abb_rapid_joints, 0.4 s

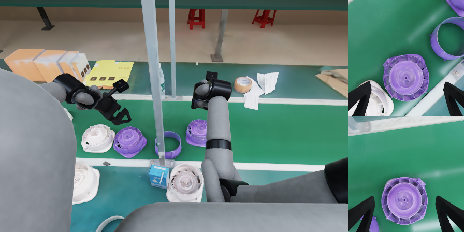R joints 7 -29 -9 -108 -16 73 17, 602 -75 200, 61 -10 -79, -17 -99 -1, 75. L joints -43 62 -52 -94 44 32 -28, 545 268 199, 37 -37 -85, -70 -71 0, 89. Torso joints 720. Base. Camera 66 60 689, 69 0 -72, 0 -100 0
T_ROB_R: MoveAbsJ [6.9,-29.4,-9.0,-108.1,-16.4,73.2,17.2], vmax, fine, tool0;
T_ROB_R: g_MoveTo 74.6;
T_ROB_L: MoveAbsJ [-43.1,62.0,-52.0,-93.6,43.6,32.0,-28.0], vmax, fine, tool0;
T_ROB_L: g_MoveTo 89.1;
Set_torso [720.0];
Set_base [0.0,0.0,0.0];

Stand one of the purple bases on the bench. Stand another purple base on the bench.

T_ROB_R: MoveAbsJ [6.8,-29.4,-9.1,-107.7,-16.5,72.9,17.5], vmax, fine, tool0;
T_ROB_R: g_MoveTo 74.3;
T_ROB_L: MoveAbsJ [-42.9,62.0,-51.8,-93.6,43.8,32.0,-28.0], vmax, fine, tool0;
Set_torso [701.1];
